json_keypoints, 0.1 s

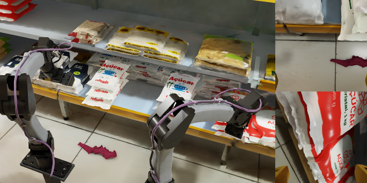R 345 -455 171, 68 -9 -73, 71 -14 69, 68. L 300 323 191, 48 3 -88, 4 -100 -2, 92. Camera -507 -369 958, 72 28 -64, 36 -93 -1
{"right": {"points": [263.3, -444.5, 258.2, 313.5, -448.9, 140.7, 376.5, -461.4, 201.2]}, "left": {"points": [242.5, 319.1, 296.7, 302.0, 266.7, 190.5, 298.0, 379.0, 192.4]}}

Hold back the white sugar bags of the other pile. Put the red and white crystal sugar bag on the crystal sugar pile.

{"done": true}
